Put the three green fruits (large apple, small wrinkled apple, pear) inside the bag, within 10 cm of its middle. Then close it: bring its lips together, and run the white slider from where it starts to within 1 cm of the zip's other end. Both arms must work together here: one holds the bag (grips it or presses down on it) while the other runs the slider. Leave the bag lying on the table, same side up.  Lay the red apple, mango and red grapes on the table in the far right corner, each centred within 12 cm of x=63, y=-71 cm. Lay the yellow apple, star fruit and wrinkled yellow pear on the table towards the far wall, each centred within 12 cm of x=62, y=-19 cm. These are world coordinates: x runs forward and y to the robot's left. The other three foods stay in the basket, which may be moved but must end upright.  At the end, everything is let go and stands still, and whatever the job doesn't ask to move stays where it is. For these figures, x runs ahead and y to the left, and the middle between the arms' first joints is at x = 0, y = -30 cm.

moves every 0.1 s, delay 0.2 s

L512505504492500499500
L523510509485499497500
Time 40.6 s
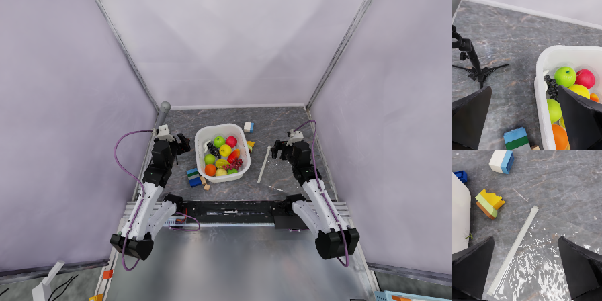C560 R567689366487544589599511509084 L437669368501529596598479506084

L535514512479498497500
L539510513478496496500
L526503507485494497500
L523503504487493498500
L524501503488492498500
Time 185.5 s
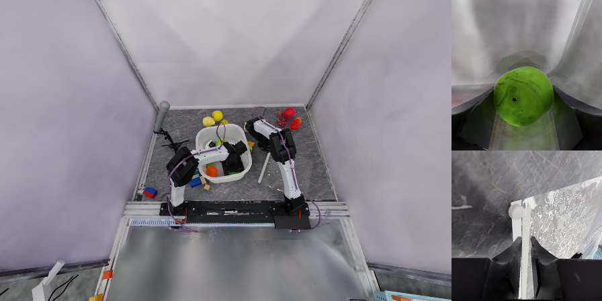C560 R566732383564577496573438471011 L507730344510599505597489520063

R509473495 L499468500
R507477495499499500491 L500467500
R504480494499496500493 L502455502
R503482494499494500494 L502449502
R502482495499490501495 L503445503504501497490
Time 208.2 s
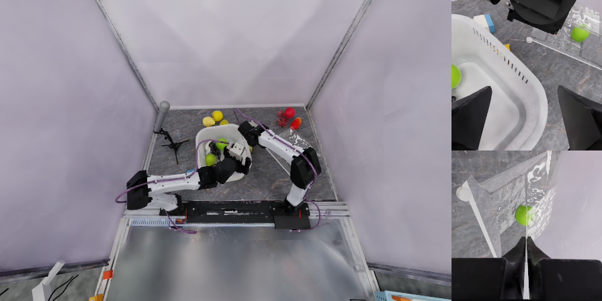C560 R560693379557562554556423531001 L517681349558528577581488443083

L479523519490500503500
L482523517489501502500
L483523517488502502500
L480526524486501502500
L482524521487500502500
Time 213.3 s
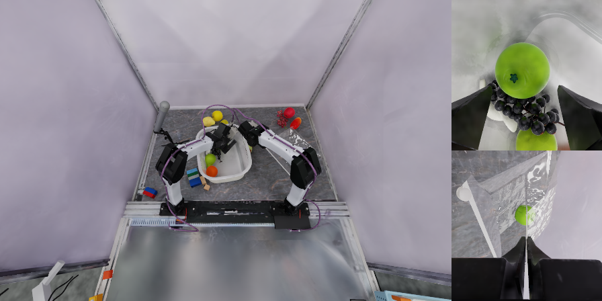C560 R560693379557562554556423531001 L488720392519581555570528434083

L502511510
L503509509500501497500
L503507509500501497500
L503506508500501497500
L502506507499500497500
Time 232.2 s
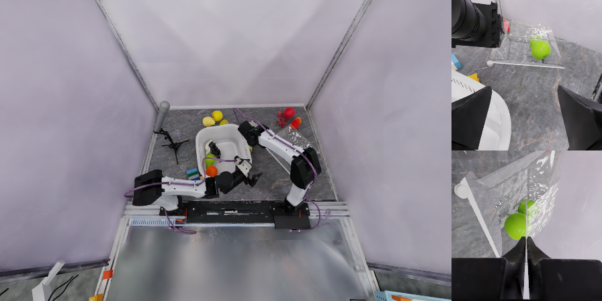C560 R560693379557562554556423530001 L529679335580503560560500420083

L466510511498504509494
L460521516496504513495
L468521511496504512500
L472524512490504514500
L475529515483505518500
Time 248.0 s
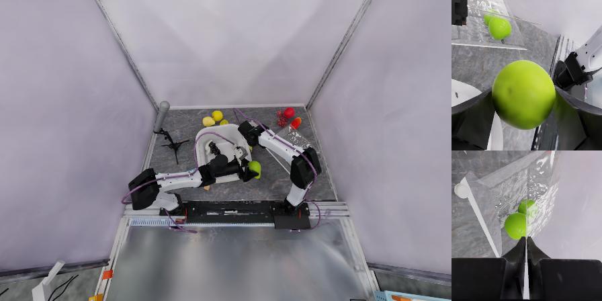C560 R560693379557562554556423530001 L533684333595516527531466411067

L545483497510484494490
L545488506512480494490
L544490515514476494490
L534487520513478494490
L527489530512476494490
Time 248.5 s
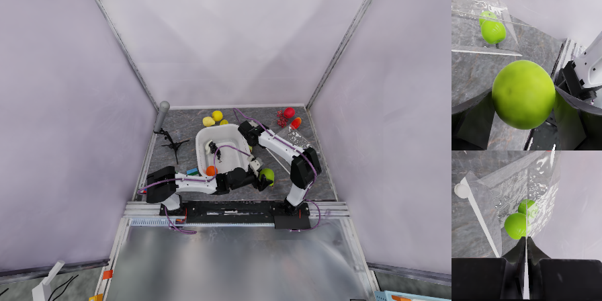C560 R560693379557562554556423530001 L548688326591516538541474413067

L522489538512475494490
L518485535511479492490
L516494536510479494490
L513498537510479496490
L514494536509480495490
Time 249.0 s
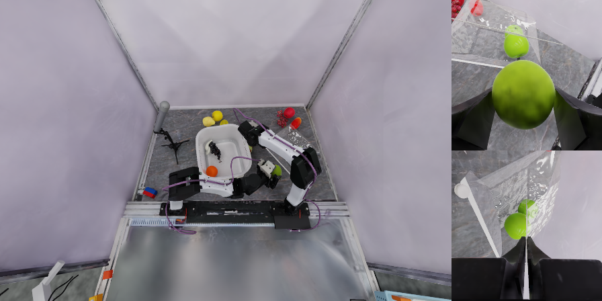C560 R560693379557562554556423530001 L558694334579511560561485422067

L513500539509480496490
L511505540508480496490
L511504538508481496490
L511508542507482497490
L511509544506483497490
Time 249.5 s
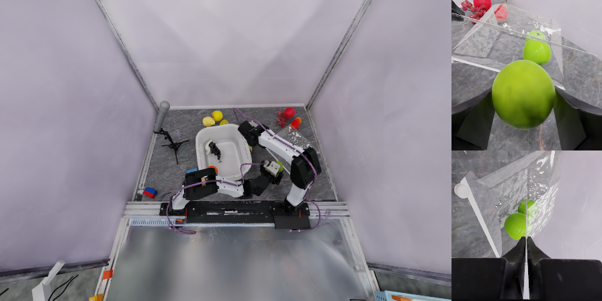C560 R560693379557562554556423530001 L564701344566506575575492435067

L510503538505486496490
L514503536504489496490
L518503534503493497490
L517497527503495496490
L517500527502496498490
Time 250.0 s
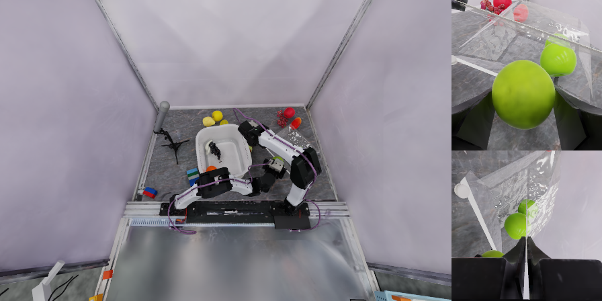C560 R560693379557562554556423530001 L568709355554503584584495446067

L515502524502497499490
L516501521
L513505520
L511507518
L511506517
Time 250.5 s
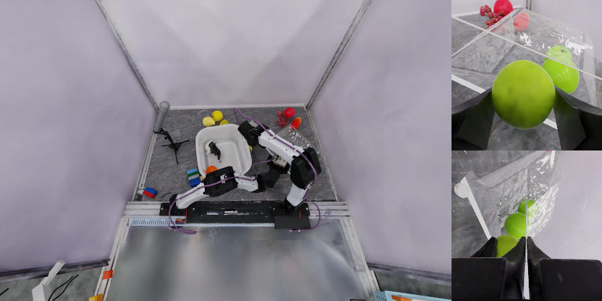C560 R560693379557562554556423530001 L575710362551500586586492449067

L510504515
L508504514
L508503513
L508502513
L508503514
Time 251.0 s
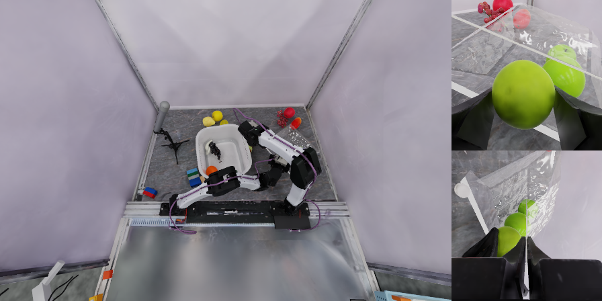C560 R560693379557562554556423530001 L578714365550500587586493450067

L507503514
L505501512
L504500510
L503500509
L503500509
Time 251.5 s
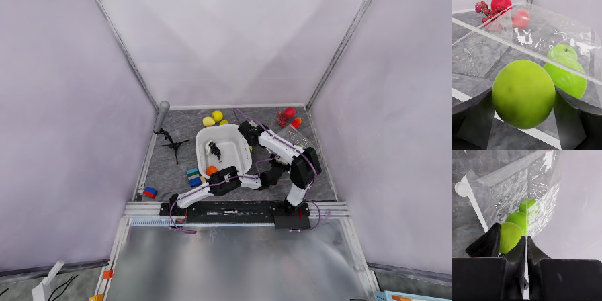C560 R560693379557562554556423530001 L579715367550500587586493450067

L503500509
L502500508
L501501508
L500501506
L499500505
L498499504
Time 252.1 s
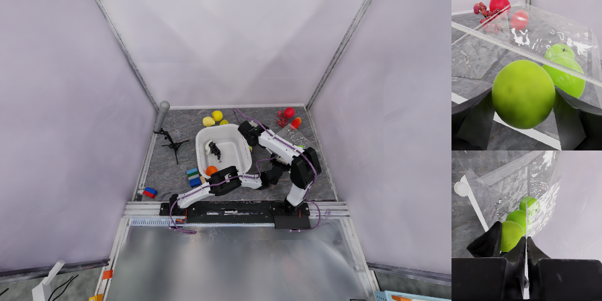C560 R560693379557562554555423531001 L580715368551499586586493449067

L498499503
L498499503
L498499503
L498499502
L498499502
L498499502
L499499502
L499499501
L499499501
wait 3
L499499501500500500515
L499498501500500500515
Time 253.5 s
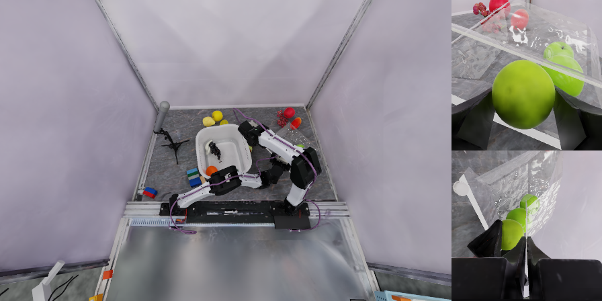C560 R560693379557562554556423531001 L581715369551500586586495449067

L499498501500500500514
L501498498
L494490490
L488482484
L479472475
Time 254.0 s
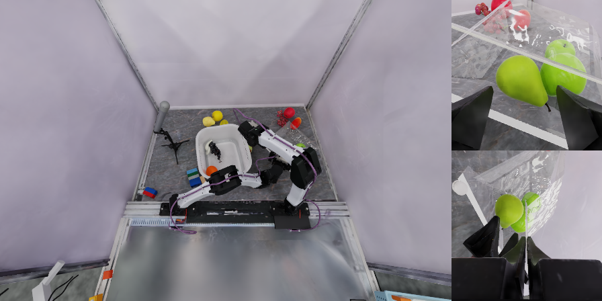C560 R560693379557562554556423531001 L580715370550500586586494450080

L475458468
L474444460501501496500
L474433454501502494500
L485445457501503494500
L494461467501504494500
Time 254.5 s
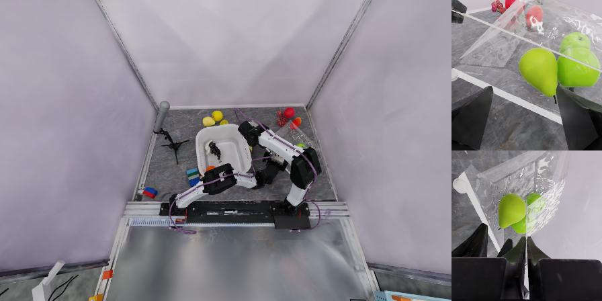C560 R560693378557563554558423529001 L569710366547503588588498453080

L501482479501503496500
L500500485500503500500
L501502485500503501500
L501501486500503500500
L502498487500503500500
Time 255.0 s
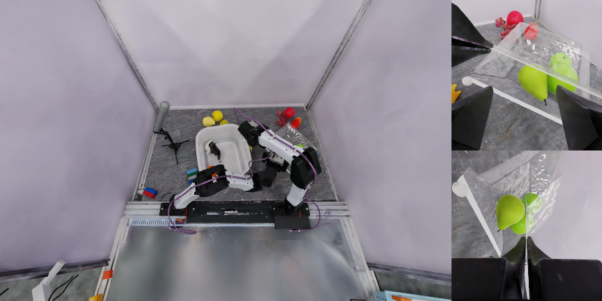C560 R560693378557563554557423530001 L566698360548500588588494453080

L503495488500503499500
L503492492500502498500
L501490497
L500490500
L500492501
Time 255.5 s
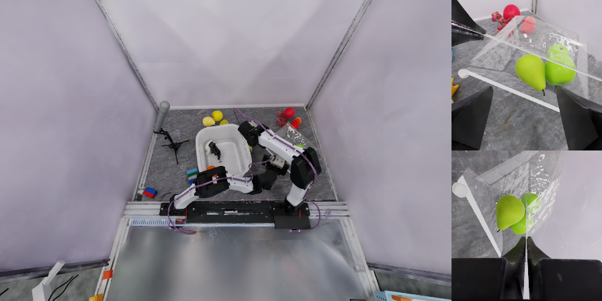C560 R560693378557563554556423531001 L567701357550501587587496450080

L500496501
hold
L500502501
L500502501
L500502501
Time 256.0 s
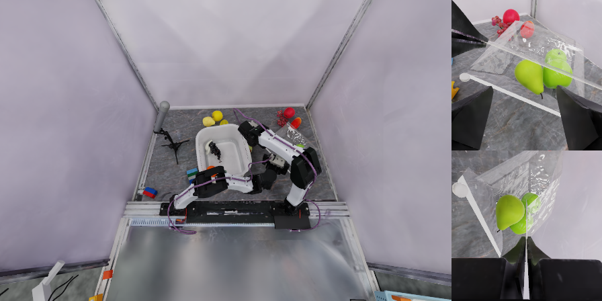C560 R560693378557563554556423531001 L567698357550500587587494450080

L500502501
L500502501
L500502501
L500502501
L500502501
L500502501
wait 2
R502501502500504501500 L495500498500502502486
R504503503500507501500 L489497495499503504486
R505505505500510502500 L484495493498504506490
R506510505498511502500 L483488491498505506500
R508516505497511502500 L490486493499504503500
R509519503496510502500 L495492495499504502500
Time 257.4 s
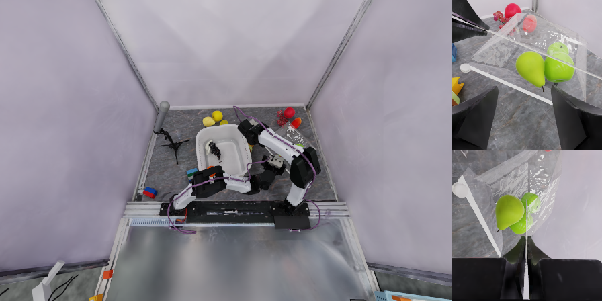C560 R560692380557563553559424527001 L563699356551503586586497450067

R508520502496508503500 L499502496499503503500
R507521502495506504500 L500509497499502504500
R505522502495505504500 L500508497499502504500
R503520501495504504500 L500506498500502503500
R501523501495503504500 L500505499
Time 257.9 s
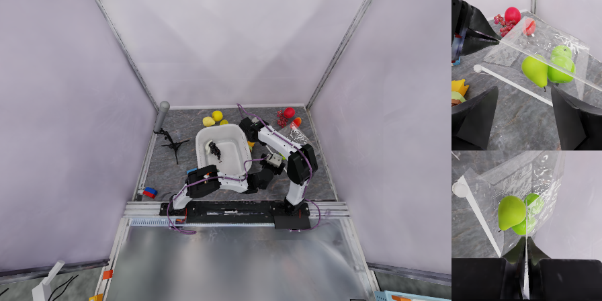C560 R563694381560563548561424522001 L561695355552503585585497448067

R501524501495503505500 L500503499
R502526502494503506500
R501526502494503505500
R500525501494502504500
R499523500494502503500
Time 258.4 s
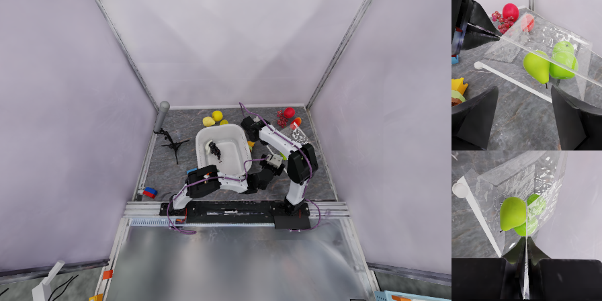C560 R564695382560565547563426521001 L562696354554505584584499446067

R499522499495501503500
R499521499495501503500
R499520498495501503500
R499519498495502503500
R499518498496502504500
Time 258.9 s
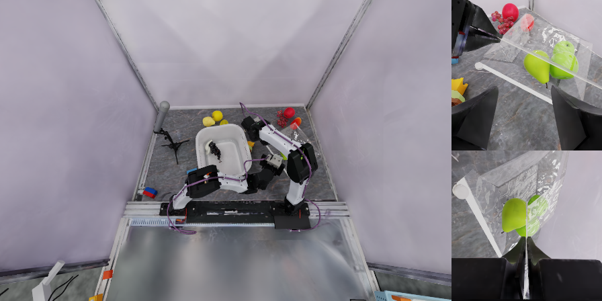C560 R564697382560565546564426522001 L562696354554505584584499446067

R499517498496502504500
R499515497497502504500
R499514497497503504500
R499514497497503504500
R499514497497503504500
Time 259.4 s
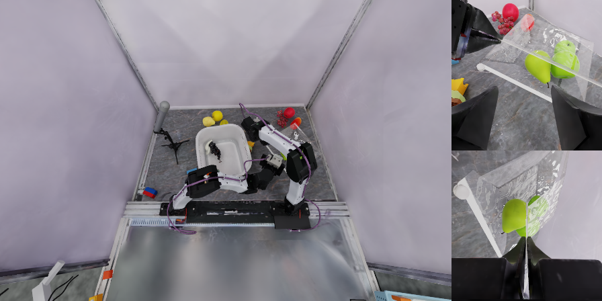C560 R564698383561565546562425523001 L562696354554505584584499446067

R498513497497503504500
R498513497497503504500
R498513497497503504500
R498512497497502505500
R498512497497502505500
R498512496497502505500
R498512496497502505500
R498506497498502504500 L498512507498504505473
R499501498499501503500 L496524514495508510473
R499499499500501502500 L497523512496508510480
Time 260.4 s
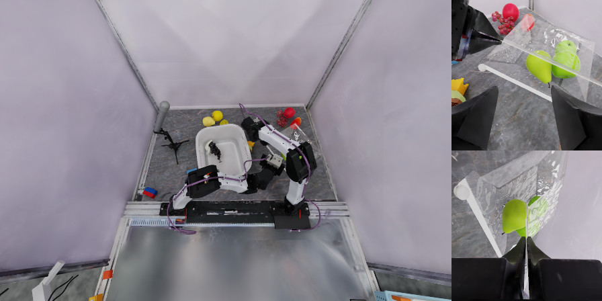C560 R565698383561565545562425523001 L562696354554505584584499446063

R500497499500502502500 L497517511496506507500
R501497499500506502500 L500508503497504503500
R502497498500510502500 L503504497498503502500
R503497498500513502500 L502502497
R503497496500514502500 L502501498
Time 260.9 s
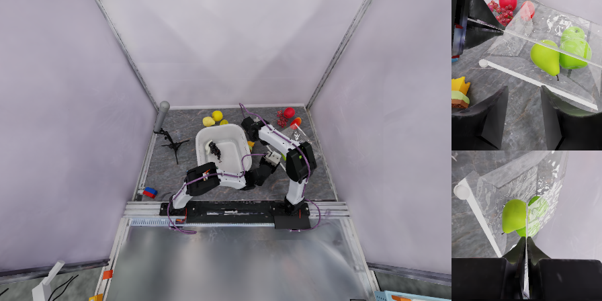C560 R565698383562565544562425522001 L560702358557512581581504442040

R504497494501515502500
R505498492501515502500 L502499500
R504498492500512501500 L502498500
R503499491499508501500 L501497500
R498503496498501504530 L501497500
